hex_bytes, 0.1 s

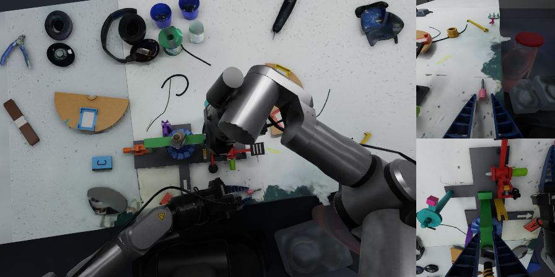R -8 719 127, -27 96 -2, 9 0 -100, 19. L 108 848 -19, 88 42 24, 26 1 -97, 23. Camera 859, 0 99 17, 100 0 0

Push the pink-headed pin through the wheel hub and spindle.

800800800800800800D3C7FA7FC80D7FC7FE807C6F
